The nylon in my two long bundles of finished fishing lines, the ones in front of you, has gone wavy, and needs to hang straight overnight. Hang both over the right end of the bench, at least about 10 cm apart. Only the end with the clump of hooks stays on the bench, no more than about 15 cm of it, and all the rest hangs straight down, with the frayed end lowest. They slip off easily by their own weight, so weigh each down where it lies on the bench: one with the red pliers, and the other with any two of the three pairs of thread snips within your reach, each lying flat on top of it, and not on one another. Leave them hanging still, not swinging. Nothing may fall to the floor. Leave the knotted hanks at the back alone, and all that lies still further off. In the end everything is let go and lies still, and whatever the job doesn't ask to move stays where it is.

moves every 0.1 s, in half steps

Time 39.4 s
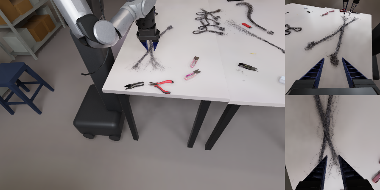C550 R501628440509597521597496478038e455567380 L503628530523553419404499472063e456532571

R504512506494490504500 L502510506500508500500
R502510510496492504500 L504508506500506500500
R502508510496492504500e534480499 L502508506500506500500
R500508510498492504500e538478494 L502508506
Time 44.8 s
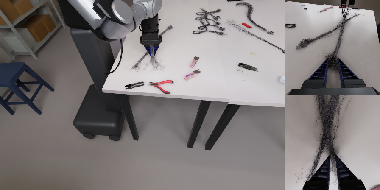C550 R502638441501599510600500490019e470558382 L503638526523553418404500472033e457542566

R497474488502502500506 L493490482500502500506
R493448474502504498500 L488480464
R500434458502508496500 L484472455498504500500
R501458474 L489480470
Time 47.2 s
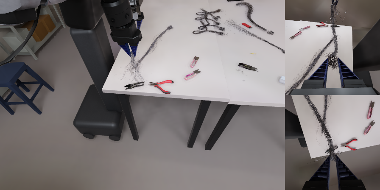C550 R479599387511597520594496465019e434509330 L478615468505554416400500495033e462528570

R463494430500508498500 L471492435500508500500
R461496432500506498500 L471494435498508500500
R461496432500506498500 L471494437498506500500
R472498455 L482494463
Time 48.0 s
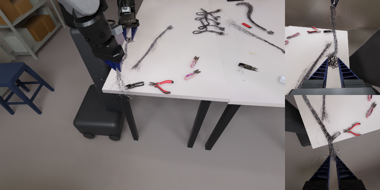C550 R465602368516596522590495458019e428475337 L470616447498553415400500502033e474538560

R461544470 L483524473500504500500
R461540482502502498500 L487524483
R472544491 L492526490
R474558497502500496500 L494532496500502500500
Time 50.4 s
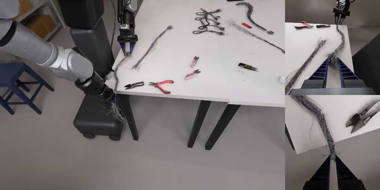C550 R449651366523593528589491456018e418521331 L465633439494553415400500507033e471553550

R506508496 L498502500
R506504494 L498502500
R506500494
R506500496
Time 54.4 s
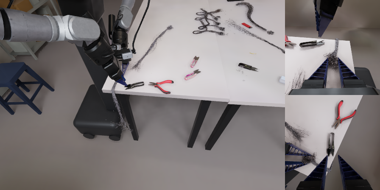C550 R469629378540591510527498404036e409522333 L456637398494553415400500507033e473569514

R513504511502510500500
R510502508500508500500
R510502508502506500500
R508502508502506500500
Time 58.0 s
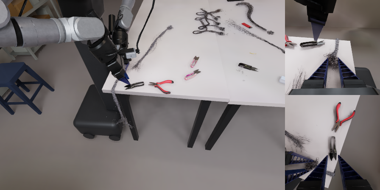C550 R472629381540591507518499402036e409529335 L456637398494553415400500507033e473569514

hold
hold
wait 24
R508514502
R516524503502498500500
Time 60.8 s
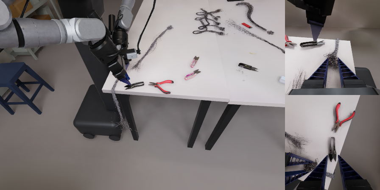C550 R473630380541591507519499402036e409530335 L456637398494553415400500507033e473569514

R514526507
R512522503500498500500
R508518506
R506516504
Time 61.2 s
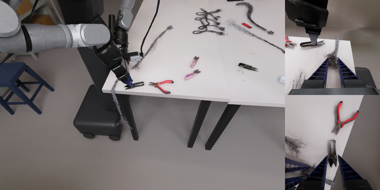C550 R476635381541591508520500402036e411534336 L456637398494553415400500507033e473569514

R504512504
R504512504500498500500
R504510506
R504510504
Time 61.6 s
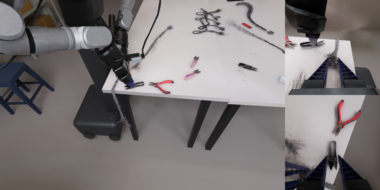C550 R477637381541591508521500402036e412536337 L456637398494553415400500507033e473569514

R504510504
R502508504502498502464
R498504504502498502464
R498500500500500500478
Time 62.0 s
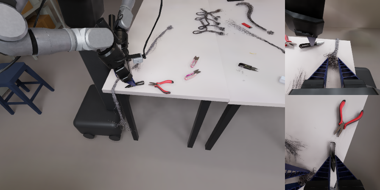C550 R478638382540591510521501402016e413537337 L456637398494553415400500507033e473569514

R496502496498500500485
R496502498498500500485
R496502498500500502485
hold
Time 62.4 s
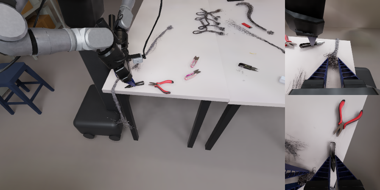C550 R478638382540591509521501402016e412537337 L456637398494553415400500507033e473569514

hold
R498500496
hold
hold
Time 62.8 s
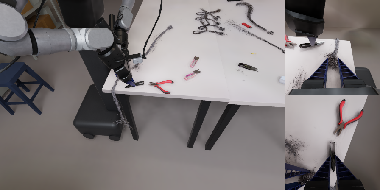C550 R478638382540591509521501402016e413537337 L456637398494553415400500507033e473569514

hold
hold
hold
hold
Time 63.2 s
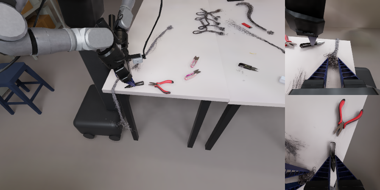C550 R477638382540591509521501402016e413537337 L456637398494553415400500507033e473569514

hold
hold
hold
hold
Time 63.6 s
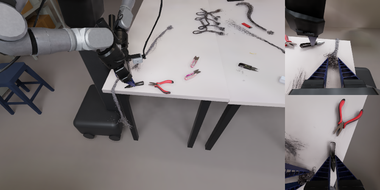C550 R477638382540591509521501402016e413537337 L456637398494553415400500507033e473569514

hold
hold
hold
hold
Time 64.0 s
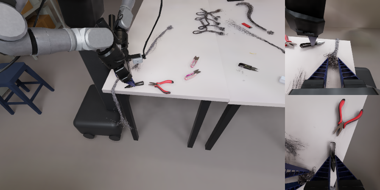C550 R477638382540591509521501402016e413537337 L456637398494553415400500507033e473569514

hold
hold
hold
hold
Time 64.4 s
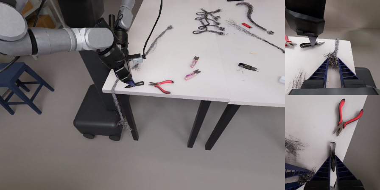C550 R477638382540591509521501402016e413537337 L456637398494553415400500507033e473569514

hold
hold
hold
hold
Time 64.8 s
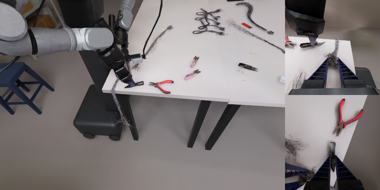C550 R477638382540591509521501402016e413537337 L456637398494553415400500507033e473569514

hold
hold
hold
hold
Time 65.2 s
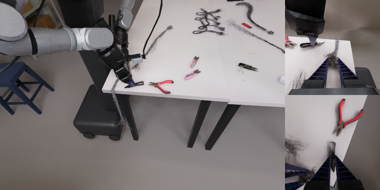C550 R477638382540591509521501402016e413537337 L456637398494553415400500507033e473569514

hold
hold
hold
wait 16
R488474501500510500490
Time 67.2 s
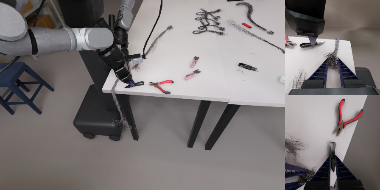C550 R477637382540591509519501402016e412536337 L456637398494553415400500507033e473569514

R476448501498520500490
R460450502498528498490
R446466504500532498490
R432484505502534500490
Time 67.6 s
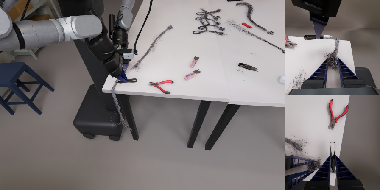C550 R468629381541591499499499400016e403534339 L456637398494553415400500507033e473569514

R432492507502532500490
R456498504500520500490
R464504504502512500490
R464508502502512500490
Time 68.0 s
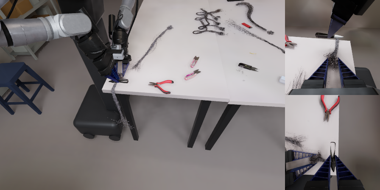C550 R458629381541591493486499401016e394533343 L456637398494553415400500507033e473569514

R458510502500512500490e455496526
R478506503500508500490e469500519
R484510501
R490512498
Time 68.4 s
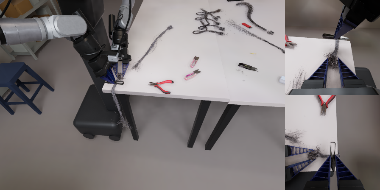C550 R453631381540591492482499402016e389532346 L456637398494553415400500507033e473569514

R484516501
R488512503
R494510502
R500510502
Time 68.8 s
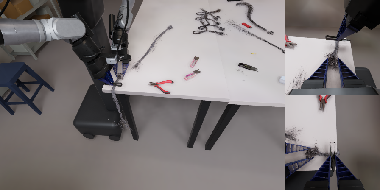C550 R451633381540591492481499402016e388532347 L456637398494553415400500507033e473569514

R500512504
R504512502
R504512502
R504508502
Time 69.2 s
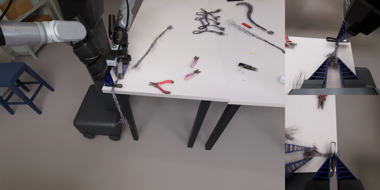C550 R451635381539592491481499402016e387534347 L456637398494553415400500507033e473569514

R502504504
R504500504
R504500502
R504500502
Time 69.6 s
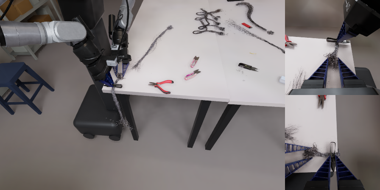C550 R451636381539591492481499402016e387534348 L456637398494553415400500507033e473569514

R504500502
hold
hold
hold
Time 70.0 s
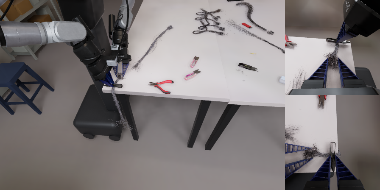C550 R451636382540591492481499402016e387534348 L456637398494553415400500507033e473569514

hold
hold
hold
hold
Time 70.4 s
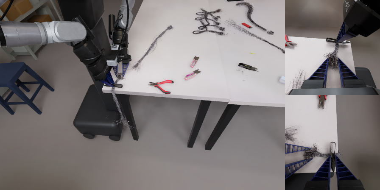C550 R451636382540591492481499402016e387534348 L456637398494553415400500507033e473569514

hold
hold
hold
hold
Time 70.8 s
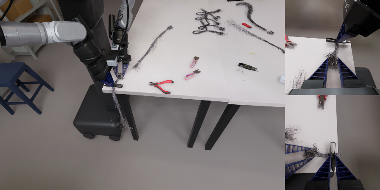C550 R451636382540591492481499402016e387534348 L456637398494553415400500507033e473569514

hold
hold
hold
hold
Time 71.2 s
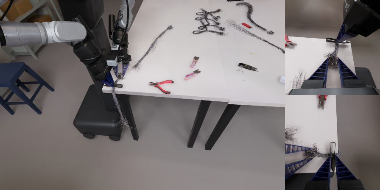C550 R451636382540591492481499402016e387534348 L456637398494553415400500507033e473569514

hold
hold
hold
hold
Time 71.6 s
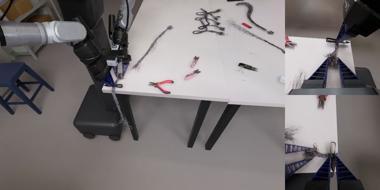C550 R451636382540591492481499402016e387534348 L456637398494553415400500507033e473569514

hold
hold
hold
hold
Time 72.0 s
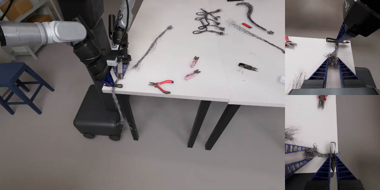C550 R451636382540591492481499402016e387534348 L456637398494553415400500507033e473569514

hold
hold
hold
hold
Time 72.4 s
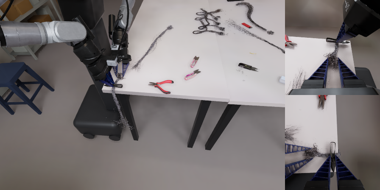C550 R451636382540591492481499402016e387534348 L456637398494553415400500507033e473569514

hold
hold
hold
hold
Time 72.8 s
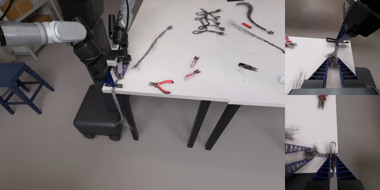C550 R451636382540591492481499402016e387534348 L456637398494553415400500507033e473569514

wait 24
R500500500500500500523
R500500500500500500523
R500500500500500500518
hold
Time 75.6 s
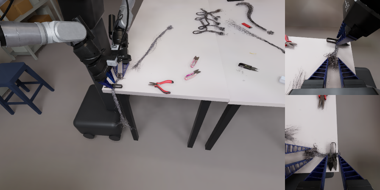C550 R451636382540591492481499402037e387534348 L456637398494553415400500507033e473569514

hold
hold
hold
R522474501500496500500
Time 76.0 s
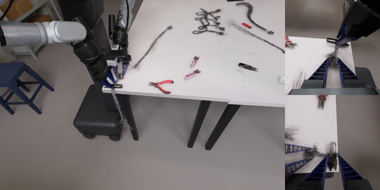C550 R451635382540591492481499402037e388534347 L456637398494553415400500507033e473569514

R544448504500490498500
R566454503500484496500
R570480505500482498500
R574490501500484498500
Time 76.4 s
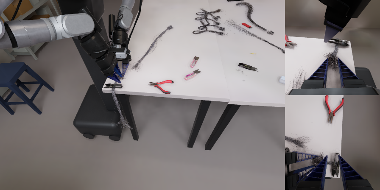C550 R464629384541591497491501400037e397536343 L456637398494553415400500507033e473569514

R572492499498484498500
R574494497498482498500
R574496499498482498500
R546498496498490498500e528512497
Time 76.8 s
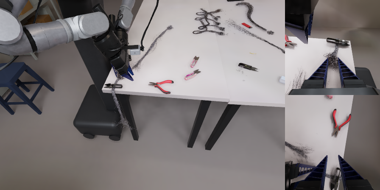C550 R478627384543590502503500400037e409539340 L456637398494553415400500507033e473569514

R546498498498490498500e528512499
R556500506500486500500
R576494503500484498500
R544498502502492498500
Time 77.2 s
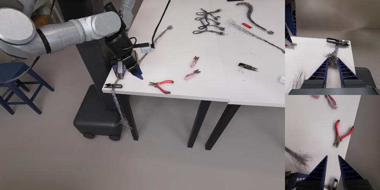C550 R489627385543590505512500401037e417542339 L456637398494553415400500507033e473569514

R546500502500490498500
R558502505500486500500
R576498507500484498500
R544500502500490498500
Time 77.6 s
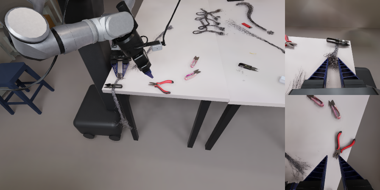C550 R501627386544589510521500402037e426543339 L456638398494553415400500507033e473569514

R544502502500490498500
R556504506500486500500
R574502505500484498500
R544502502500490500500
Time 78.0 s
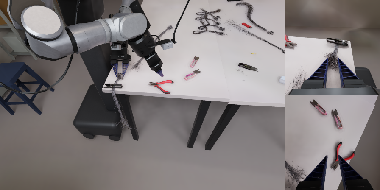C550 R512627387543589514531500405037e435544341 L456638398494553415400500507033e473569514

R544504500500492500500
R556506506500486500500e541514518
R574504505500484498500e551514522
R546502502502492500500
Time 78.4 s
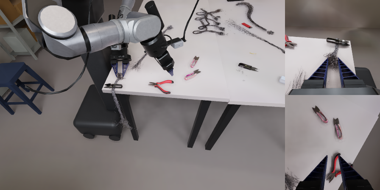C550 R523628388542589518540500408037e443546344 L456638398494553415400500507033e473569514

R546502500500492500500
R556506504500486500500
R568502505500486498500
R544504500500492500500
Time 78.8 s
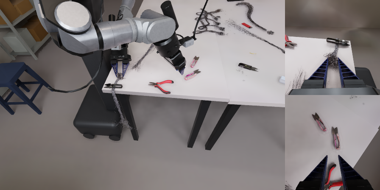C550 R535628389541588522548500412037e451546347 L456638398494553415400500507033e473569514

R534504501500494500500
R532506501500492500500
R534502503500492500500
R526502501
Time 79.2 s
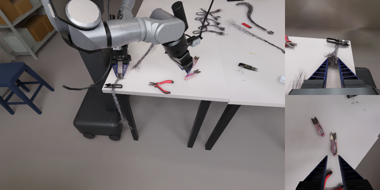C550 R541628389541588524552499415037e457546350 L456638398494553415400500507033e473569514

R520502501500496500500
R514504501
R512504501500498500500
R510502504502496500500
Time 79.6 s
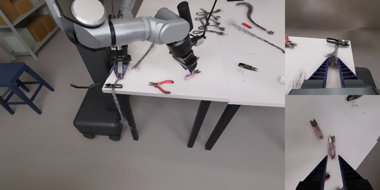C550 R545628389540588525554499416037e460546352 L456638398494553415400500507033e473569514

R508502502
R510502500
R510502502500498500500
R506502502
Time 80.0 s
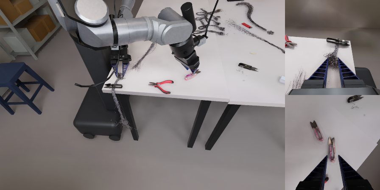C550 R547629389540588526556499417037e461546353 L456638398494553415400500507033e473569514

hold
hold
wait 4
R506514506
R510526510
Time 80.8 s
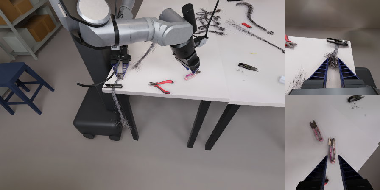C550 R548631390540588527556500417037e462547354 L456638398494553415400500507033e473569514

R508528510500502502500
R506522506
R506516506
R506514504
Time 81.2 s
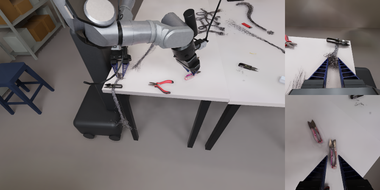C550 R549635392539588527555500417037e464549358 L456638398494553415400500507033e473569514

R504512502
R504510502
R504510502
R504508502498502502500
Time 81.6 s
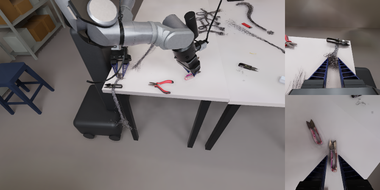C550 R550637393539588526555500417037e465549360 L456638398494553415400500507033e473569514

R502508500
R502504500500500500462
R500504498500500500462
R500502498500500500476
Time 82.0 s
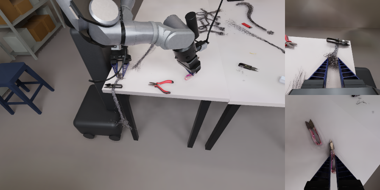C550 R550637393539588526555500417015e466549361 L456638398494553415400500507033e473569514

R498502498500500500486
R498502498500500500486
R498502498500500500486
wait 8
R476470497498506502490
R452438494498512502490
